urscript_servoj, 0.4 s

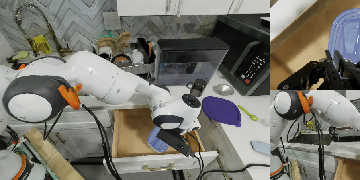R joints -28 45 -16 -88 17 131 -50, 528 -459 -119, 0 0 -100, 2 100 0, 13. Camera 171 -476 566, 58 41 -70, 58 -81 0
servoj([-0.4834, 0.7805, -0.2868, -1.5414, 0.3010, 2.2792, -0.8749])
rq_move(218)

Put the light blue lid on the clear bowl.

servoj([-0.4847, 0.7822, -0.2849, -1.5414, 0.3057, 2.2838, -0.8808])
rq_move(246)
